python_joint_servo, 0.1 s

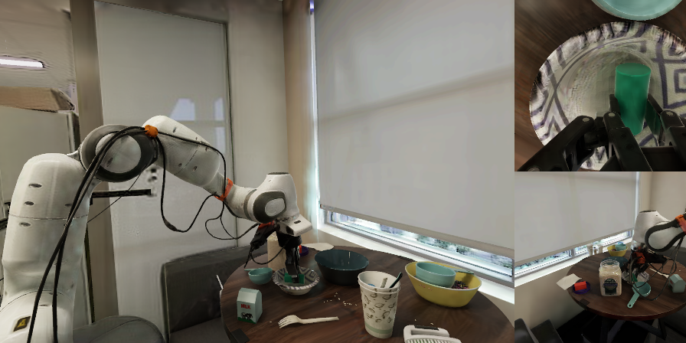R joints 7 10 1 -115 -2 135 52, 624 89 31, 17 2 -99, 66 74 13, 29. Camera 167 -568 416, 45 89 -5, 89 -45 -4
arm.servo_j([0.127, 0.181, 0.017, -2.010, -0.033, 2.362, 0.913])
arm.gripper.move(0.029)

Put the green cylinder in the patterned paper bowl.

arm.servo_j([0.123, 0.206, 0.018, -1.990, -0.027, 2.363, 0.887])
arm.gripper.move(0.042)
